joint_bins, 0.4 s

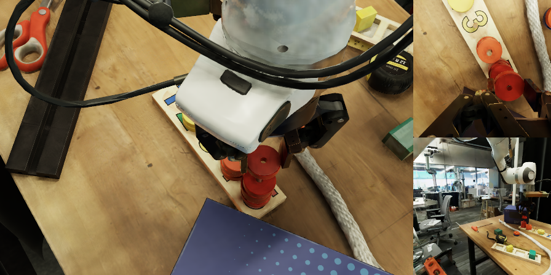R joints -4 44 6 -84 -3 127 -54, 716 19 99, -1 2 -100, -83 56 2, 36. Camera 911 149 571, -31 -35 -88, -75 66 0

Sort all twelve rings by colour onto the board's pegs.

128 129 128 125 128 133 129 1
